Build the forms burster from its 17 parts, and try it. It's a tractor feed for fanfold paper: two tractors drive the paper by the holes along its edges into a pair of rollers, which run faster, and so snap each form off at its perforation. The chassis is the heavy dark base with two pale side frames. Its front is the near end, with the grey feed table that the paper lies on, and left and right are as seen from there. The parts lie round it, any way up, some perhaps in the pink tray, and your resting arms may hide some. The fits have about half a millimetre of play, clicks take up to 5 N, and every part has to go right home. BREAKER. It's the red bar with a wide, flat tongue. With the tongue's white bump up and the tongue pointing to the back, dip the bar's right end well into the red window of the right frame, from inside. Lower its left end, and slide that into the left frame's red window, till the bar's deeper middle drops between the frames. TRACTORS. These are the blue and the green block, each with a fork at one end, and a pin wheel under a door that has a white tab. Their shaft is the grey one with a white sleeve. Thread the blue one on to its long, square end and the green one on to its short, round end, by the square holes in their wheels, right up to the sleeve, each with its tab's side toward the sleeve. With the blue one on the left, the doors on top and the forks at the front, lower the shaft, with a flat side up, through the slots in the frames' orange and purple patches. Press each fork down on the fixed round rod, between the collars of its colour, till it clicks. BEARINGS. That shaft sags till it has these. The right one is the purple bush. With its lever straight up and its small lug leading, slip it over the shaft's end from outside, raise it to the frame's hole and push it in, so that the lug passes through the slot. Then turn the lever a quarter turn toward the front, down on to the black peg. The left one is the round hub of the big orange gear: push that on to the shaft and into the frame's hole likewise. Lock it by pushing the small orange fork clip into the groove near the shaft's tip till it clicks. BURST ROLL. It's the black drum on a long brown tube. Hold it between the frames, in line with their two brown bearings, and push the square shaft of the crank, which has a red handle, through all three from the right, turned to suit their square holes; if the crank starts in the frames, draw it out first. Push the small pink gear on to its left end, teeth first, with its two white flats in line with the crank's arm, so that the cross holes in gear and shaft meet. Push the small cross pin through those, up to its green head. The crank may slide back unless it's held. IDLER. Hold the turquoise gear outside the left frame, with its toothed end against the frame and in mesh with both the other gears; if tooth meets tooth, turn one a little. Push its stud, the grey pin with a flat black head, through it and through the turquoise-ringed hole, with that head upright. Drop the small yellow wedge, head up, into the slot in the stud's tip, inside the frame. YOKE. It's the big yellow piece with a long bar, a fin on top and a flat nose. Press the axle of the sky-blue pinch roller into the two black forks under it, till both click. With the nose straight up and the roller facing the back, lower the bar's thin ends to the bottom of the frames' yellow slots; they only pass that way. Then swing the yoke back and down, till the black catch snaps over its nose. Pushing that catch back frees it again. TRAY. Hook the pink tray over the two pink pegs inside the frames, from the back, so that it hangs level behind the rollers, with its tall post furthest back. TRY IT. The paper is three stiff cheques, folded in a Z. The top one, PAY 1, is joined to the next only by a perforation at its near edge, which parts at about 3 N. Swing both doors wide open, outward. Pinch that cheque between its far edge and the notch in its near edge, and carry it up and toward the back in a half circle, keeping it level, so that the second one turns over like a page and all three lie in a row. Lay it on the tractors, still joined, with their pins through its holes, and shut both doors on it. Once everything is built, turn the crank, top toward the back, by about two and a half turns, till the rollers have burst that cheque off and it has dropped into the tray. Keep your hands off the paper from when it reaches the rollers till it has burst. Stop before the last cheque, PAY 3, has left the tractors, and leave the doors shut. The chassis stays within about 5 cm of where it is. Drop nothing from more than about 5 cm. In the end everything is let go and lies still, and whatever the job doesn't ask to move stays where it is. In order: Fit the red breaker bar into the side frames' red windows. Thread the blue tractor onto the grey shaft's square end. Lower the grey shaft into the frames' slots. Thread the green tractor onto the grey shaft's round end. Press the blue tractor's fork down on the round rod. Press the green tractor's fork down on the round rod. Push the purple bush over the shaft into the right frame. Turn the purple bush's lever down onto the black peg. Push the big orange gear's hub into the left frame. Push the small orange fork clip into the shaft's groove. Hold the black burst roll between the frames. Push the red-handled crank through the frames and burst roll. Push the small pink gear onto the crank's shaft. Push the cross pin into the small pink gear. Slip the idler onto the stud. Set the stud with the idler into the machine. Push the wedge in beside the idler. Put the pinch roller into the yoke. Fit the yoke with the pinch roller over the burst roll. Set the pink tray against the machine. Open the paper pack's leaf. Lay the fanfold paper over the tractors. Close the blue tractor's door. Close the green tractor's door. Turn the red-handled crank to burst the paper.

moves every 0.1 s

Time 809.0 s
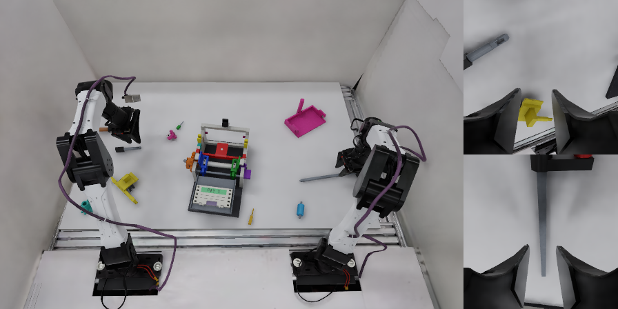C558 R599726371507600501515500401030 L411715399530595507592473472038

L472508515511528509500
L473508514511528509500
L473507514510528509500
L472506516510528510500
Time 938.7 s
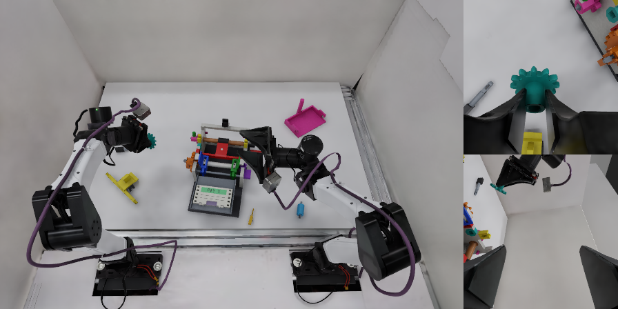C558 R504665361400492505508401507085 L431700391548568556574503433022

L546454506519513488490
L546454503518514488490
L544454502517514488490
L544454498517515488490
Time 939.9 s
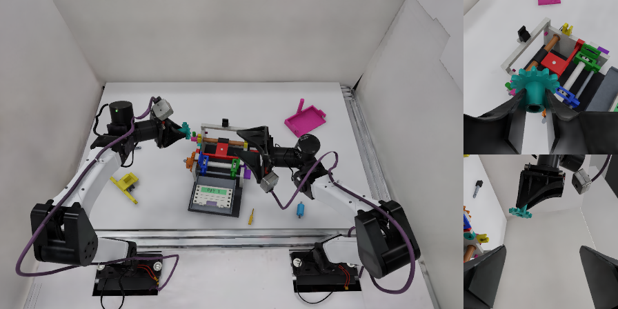C558 R501664361400492503508401507085 L466677384583535543543510410022

R487501503 L536458473514518489490
R486502503 L535458470514518489490
R487502503 L531461471513517490490
R491502502 L530462468513518490490
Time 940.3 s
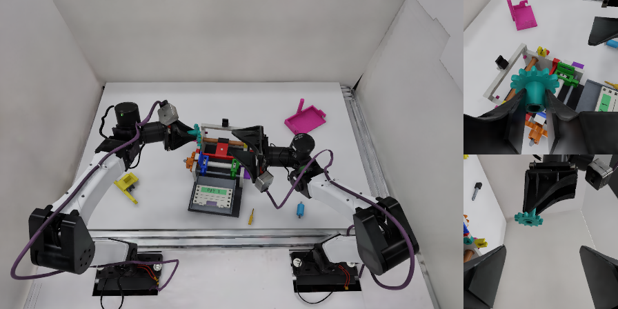C558 R498664361400492503508401507085 L476670376591525532529514405022

R495502503 L527464468513517491490
R496502502 L524467468512516491490
R496502501 L519471473510513493490
R496501501 L517479480509510494490
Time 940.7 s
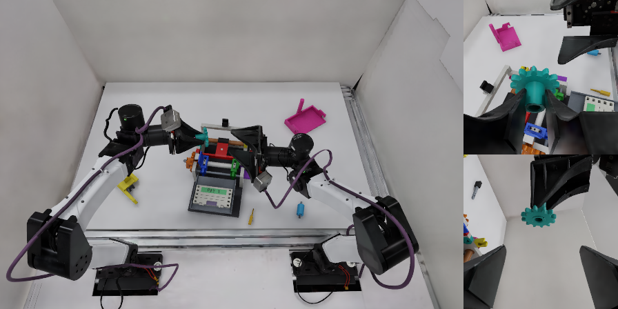C558 R497664362400492504508401507085 L482665368596518520517519403022

R497501501 L515485486508507495490
R499501501 L515490489506505496490
L514491491506504496490
L512491494505503497490
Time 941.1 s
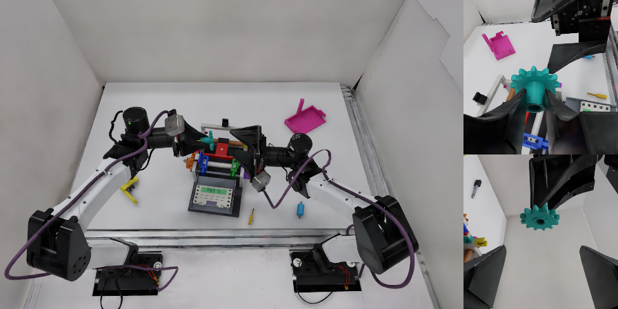C558 R497665362400492505508401507085 L486665365598516515512522403022

L511493495505502497490
L510494497504501497490
L510496498503501497490
L508495499503500498490
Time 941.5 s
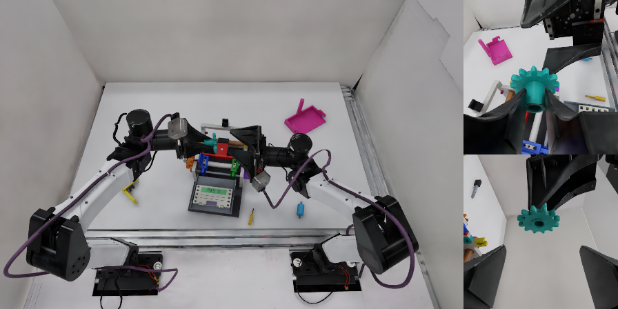C558 R497665362400492505508401507085 L489666364598514513509523403022

L506494501503500498490
L504494502503499498490
L503494502502499498490
L503494502502499498490
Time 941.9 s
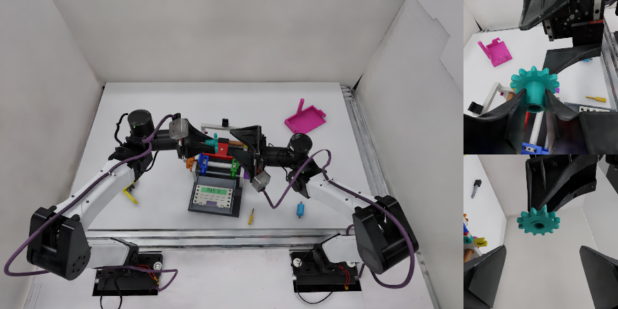C558 R497665362400492505508401507085 L489666364598514512509524403022

L502494501
L502495501
L501497501
L501498501
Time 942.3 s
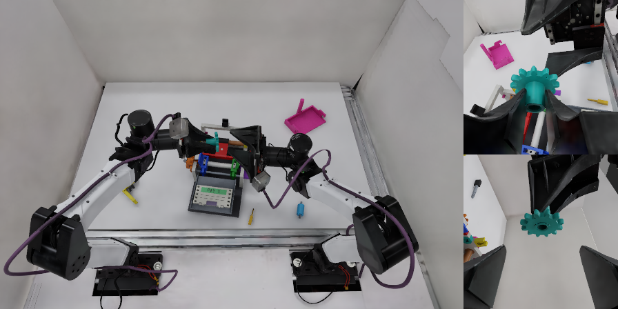C558 R497665362400492505508401507085 L490665364598512513509525404022

hold
hold
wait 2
R495500500500501499500
R491499501
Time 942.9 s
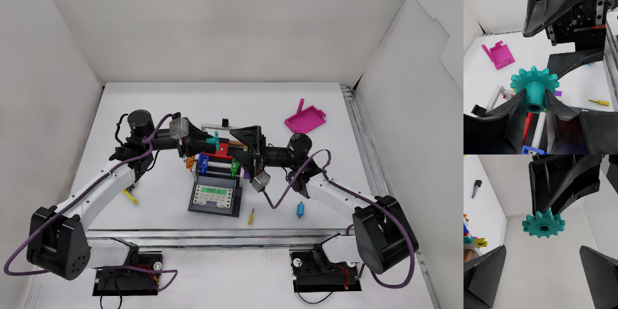C558 R496665362400493505508401507085 L490664364598512513510525404022

R487498502499501498500
R487495506
R487495508
R488497508
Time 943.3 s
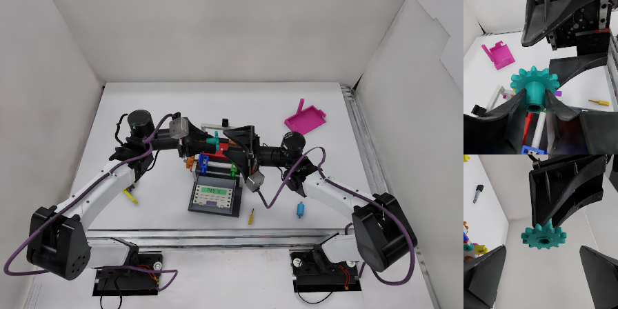C558 R492664361400494504506401508085 L490664364598512513510525404022

R488498507
R489497506
R491495506
R492495506501503501500
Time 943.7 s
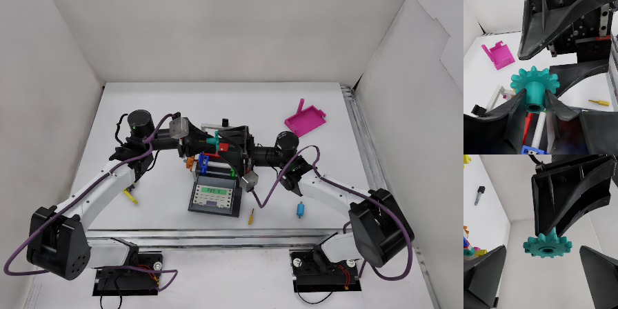C558 R489665362400495504505401509085 L490664364598512513510525404022

R492495506
R492494506
R494493505
R497492505502502501500
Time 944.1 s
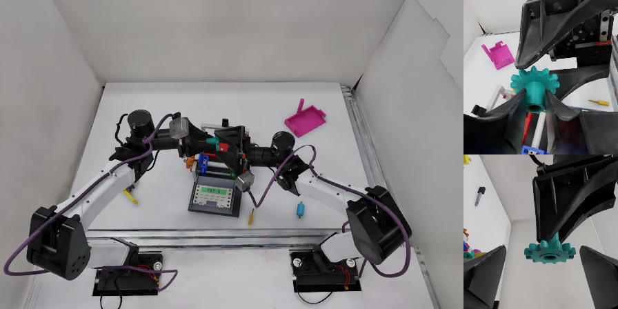C558 R486666362400495504505401510085 L490664364598512513510525404022

R499493505502502501500
R500493505
R500494505
R500494505
R500495504
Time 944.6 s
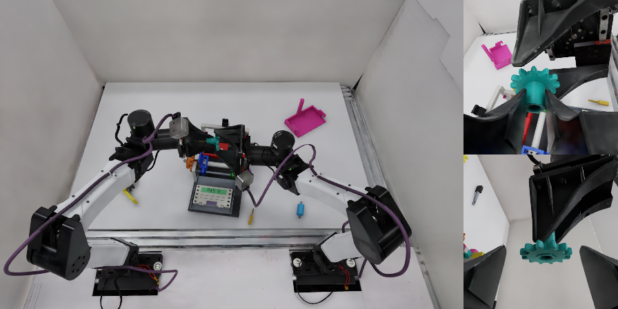C558 R486665362400495505506401509085 L490664364598512513510525404022

R500497503
hold
hold
hold
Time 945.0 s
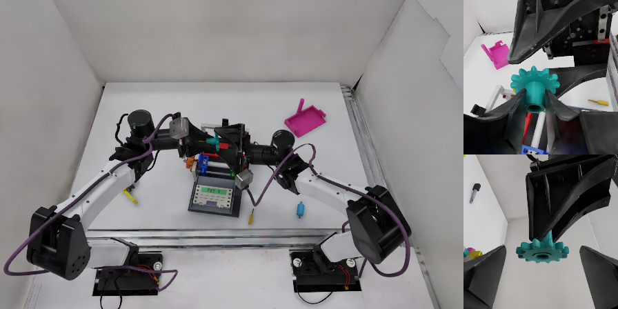C558 R486664363400494506506400508085 L490664364598512513510525404022

R500500500500500500460
R500499499500500500460
R500500499500500500460
R500499500500500500460
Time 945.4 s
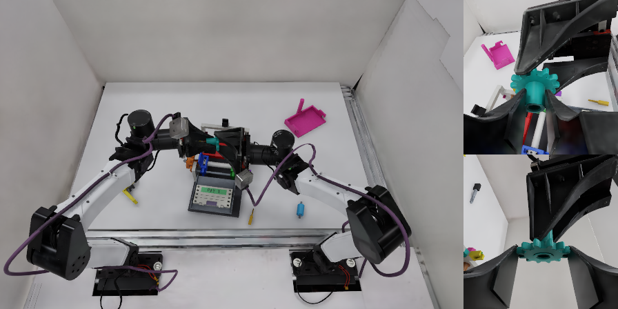C558 R486664363400495506506400508055 L490664364598512513510525404022

R500499500500500500460
R500499500500500500460
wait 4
L500500499500500500514
L500500499500500500513
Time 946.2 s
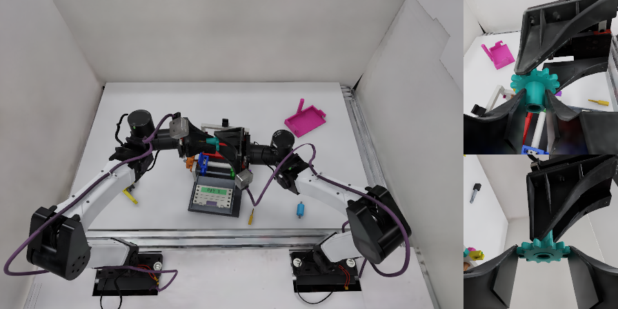C558 R486664363400495506506400508055 L490664364598512513510525404028

L500500499500500500512
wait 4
L492499499
L485498498
L478497497
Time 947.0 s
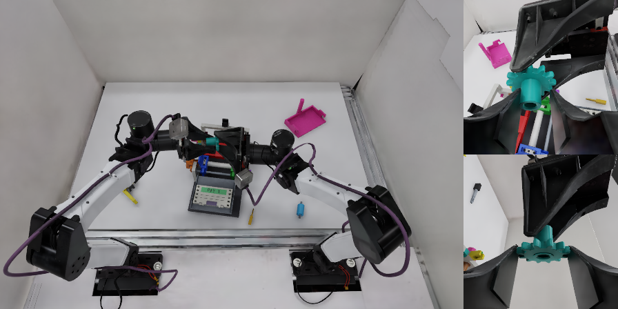C558 R486664363400495506506401508055 L489665363598512513510524403034

L474495497
L474496495
L474498494
L473501505501499502500
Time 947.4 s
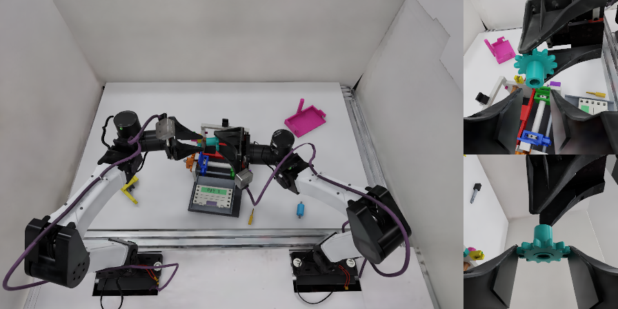C558 R486664363400495506506400508055 L481664363598512515511525404034

L472502516500496503500
R501503502499501500490 L473504529500493505500
R501507505497502499490 L475502538501491506500
R502510507495503498490 L477503542502490507500
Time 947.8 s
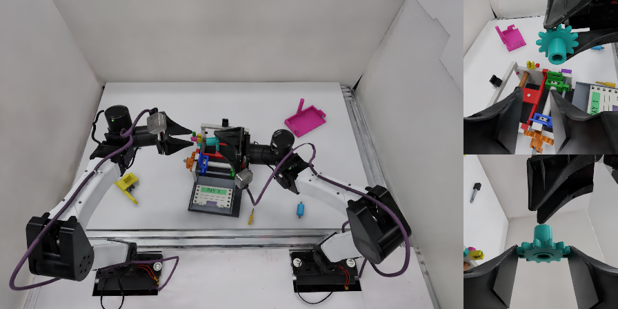C558 R486664364400495507506401508055 L473666371596516521517524404034

R501513508494503497490 L475507542501489508500
R501516509492503497490 L472509543501488510500
R501519510491503496490 L470510545501487510500
R501518510491503496490 L476507535501490508500
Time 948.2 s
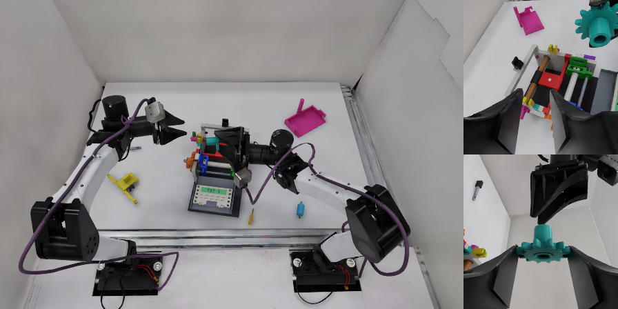C558 R486666365400496508505401510055 L467670382592524531525525407034

R502518511491504496490 L474510533500491509500
R502518512490504496490 L471511533500491510500
R503519513490504496490 L466512539501490511500
R503516512491504496490 L472511530500492509500
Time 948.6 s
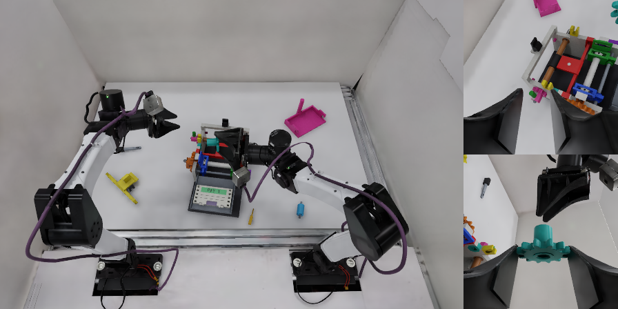C558 R486669366401499511502401516055 L459674392587532538530526408034

R503515512491504497490 L471514527499492510500
R503514513491504497490 L468514527499493511500
R503515514490505497490 L462515531500492513500
R503513513492504497490 L468513526500493510500
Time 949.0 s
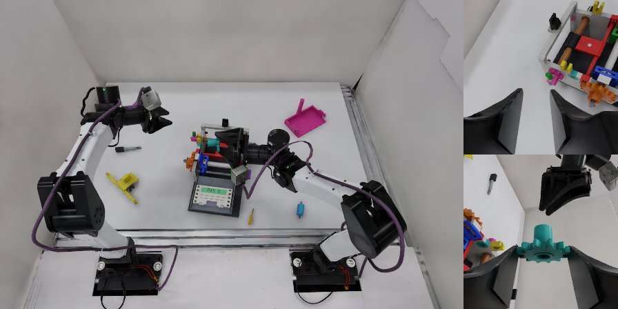C558 R486672368401502514501402521055 L451679399581541543534528410034

R504512513492504497490 L467517521498494511500
R504513513492504497490 L466517520498495512500
R504514514491505496490 L459517524498495513500
R503513512491504497490 L465515519498496511500
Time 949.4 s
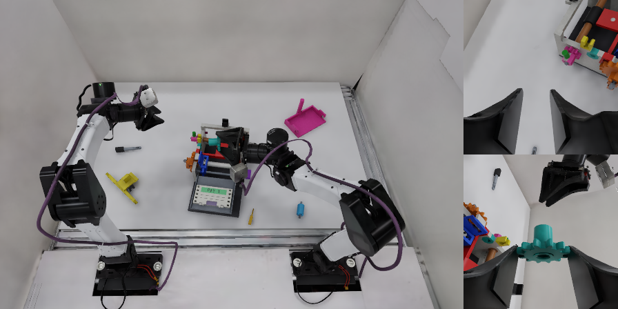C558 R487675370401505516499403525055 L442685405574550546536529411034

R503514512491504497490 L465519515496497511500
R504514512491504497490 L464520512496498512500
R504516513490504497490 L458521515496498513500
R504513512492504497490 L464518511496498510500
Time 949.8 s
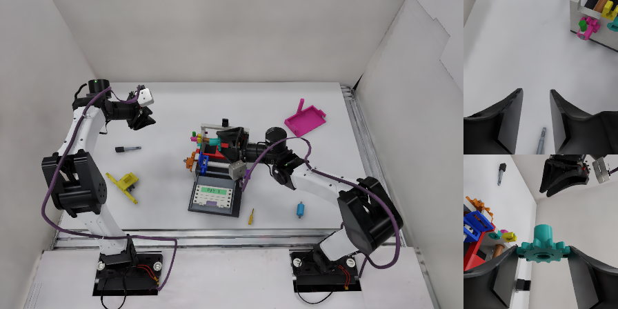C558 R487677373402508519498405530055 L433692409567559545535528411034

R503509509493503498490 L463520507495499511500
R503506507495502498490 L463521504494500511500
R502505505496501499490 L458523506494501512500
R502504505496501499490 L465520504495500510500
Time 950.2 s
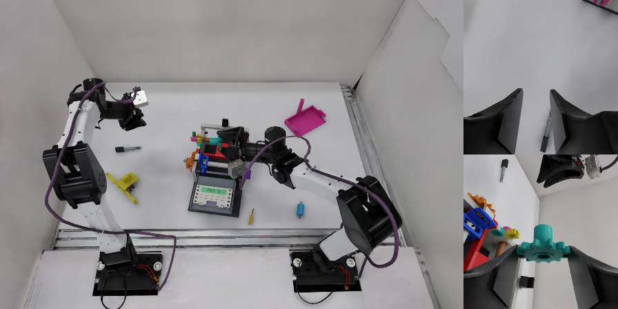C558 R488679374403509520498405532055 L423698411560568542532527409034

R502504505497501499490 L463523499493501510500
R502504504497501499490 L464522496492503510500
R501503502 L458523497492504511500
R500502500 L466520496493503508500
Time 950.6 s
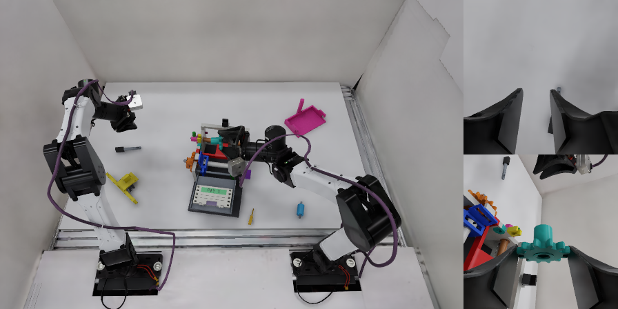C558 R488680375403510521497406534055 L413705411554576537528525407034

L465523489491503508500
L465523487490505508500
L460524487490506508500
L467521488491505506500
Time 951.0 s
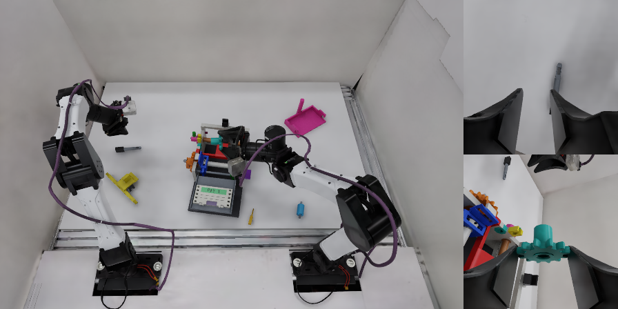C558 R488680375403511521497406535055 L403712409549583529523520405034

L468523482490506505500
L472520481490507505500
L473518483491507504500
L476518484491507503500
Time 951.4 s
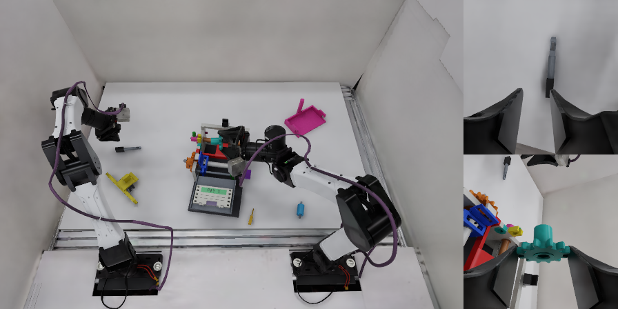C558 R488680375403511521497406535055 L395719405545587520517513402034

L480518484492505502500
L485516486494504501500
L490514488495503500500
L493513490495502500500
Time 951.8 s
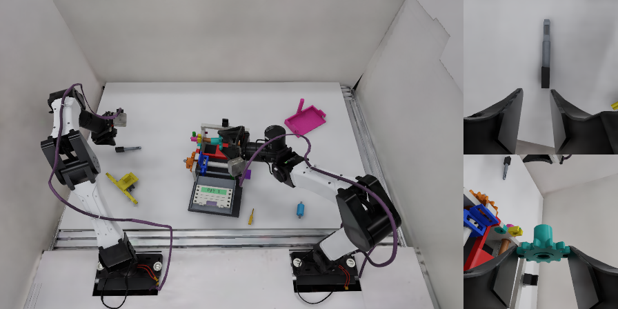C558 R488680375403511521497406535055 L391722403544589516513511401034

L493515490495501499500
L493517489494501499500
L493517489494501499500
L493518488494501498500
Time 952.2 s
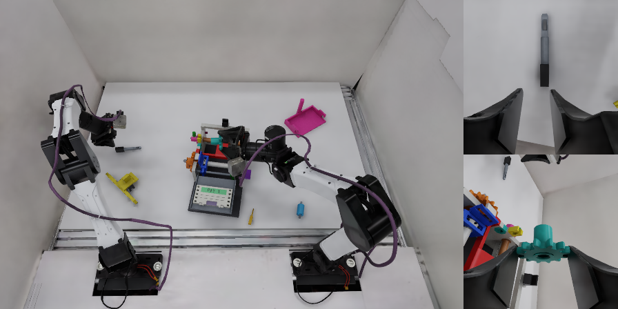C558 R488680375403511521497406535055 L390724403543589514511510401034

L495516489494500498500
L496513489495500498500
L497510490495500498500
L497509491496500498500
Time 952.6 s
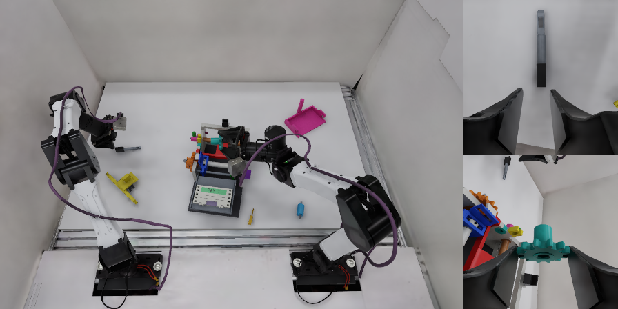C558 R488680375403511521497406535055 L389726402543589512510509401034

L497507493496499498500
L497507492496499498500
L497507493496499498500
L499505494497500498500
